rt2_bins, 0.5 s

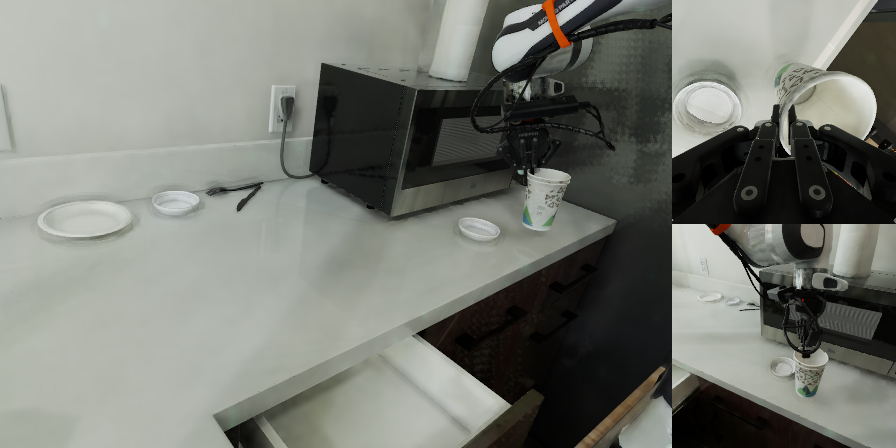R 458 -265 138, -26 -16 -95, -72 -62 30, 9. Camera -14 666 406, 69 -59 -42, -59 -80 13

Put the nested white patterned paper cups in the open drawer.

0 118 184 130 129 126 148 230
